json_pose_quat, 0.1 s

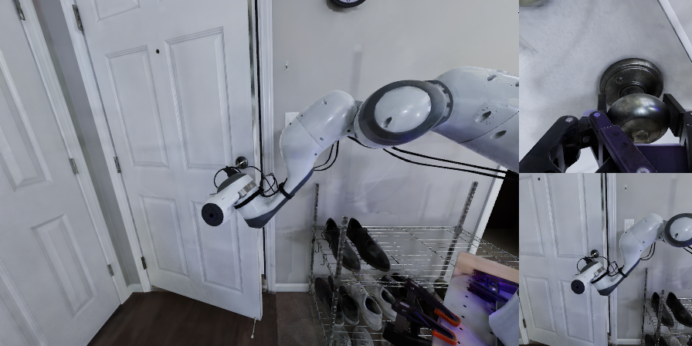R 796 209 174, 73 -65 -22, -61 -48 -63, 55. Camera 144 553 473, 79 -55 -27, -58 -81 -4
{"arm": {"position": [0.796, 0.209, 0.174], "rotation": [0.010, 0.590, -0.509, 0.626], "gripper": 0.055}}

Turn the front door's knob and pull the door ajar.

{"arm": {"position": [0.799, 0.206, 0.175], "rotation": [0.014, 0.577, -0.517, 0.632], "gripper": 0.015}}
